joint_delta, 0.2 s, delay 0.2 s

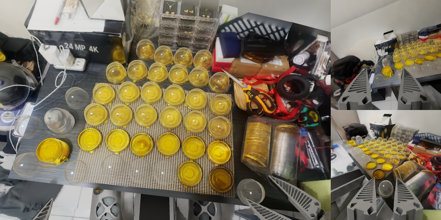R joints -153 -54 51 -141 49 -36 23, 371 -259 81, 58 46 -67, 63 -78 1, 70. L joints 164 31 -18 -167 -16 25 23, 354 273 156, 92 3 -39, -9 -95 -30, 119. Camera 365 -18 611, 38 -2 -93, 0 -100 2

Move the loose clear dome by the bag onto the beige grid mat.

R503491489521491520518501
